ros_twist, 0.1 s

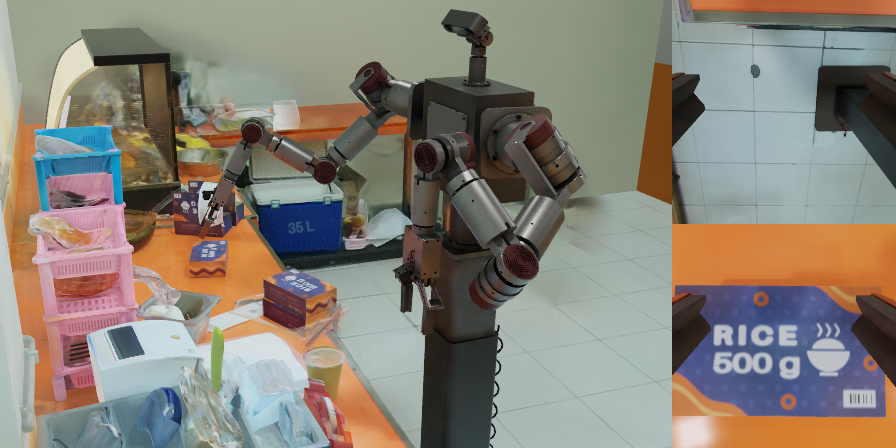R 585 -497 114, 46 -12 -88, -25 -97 0, 76. L 322 457 223, 2 -3 -100, 1 -100 3, 82. Camera 936 1678 932, -32 -88 -34, -94 34 0

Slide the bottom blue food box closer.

right_twist: {linear: {x: 0.000, y: -0.004, z: 0.001}, angular: {x: -0.02, y: -0.01, z: 0.02}}
right_gripper: {position: 0.076}
left_twist: {linear: {x: 0.000, y: 0.000, z: 0.000}, angular: {x: 0.00, y: 0.00, z: 0.00}}
left_gripper: {position: 0.082}
